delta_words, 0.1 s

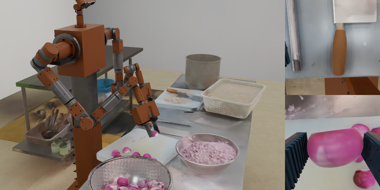R 60 777 1552, 38 86 -34, -61 -4 -79, 50. L 37 818 1968, 25 96 -11, -37 -1 -93, 87. Camera 933, 0 34 94, 100 0 0

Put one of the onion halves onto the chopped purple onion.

R right 47 up 30 near 1 tipnear 4 ccw 1 tipright 4 close 42 L right 0 tipaway 0 open 1
